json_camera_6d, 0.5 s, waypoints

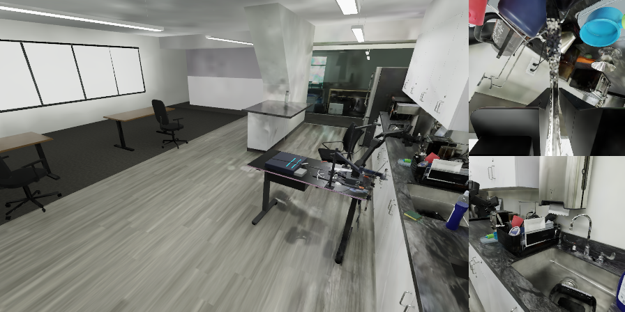R 1741 -127 2071, 91 40 10, -12 3 99, 8. Camera 1143, 0 -92 -40
{"arm": {"position": [1.741, -0.127, 2.071], "rotation": [-0.390, 0.918, -0.076, -0.124, 0.029, 0.992], "gripper": 0.008}}

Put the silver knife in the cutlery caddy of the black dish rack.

{"arm": {"position": [1.753, -0.053, 2.078], "rotation": [-0.538, 0.840, -0.065, -0.089, 0.020, 0.996], "gripper": 0.000}}
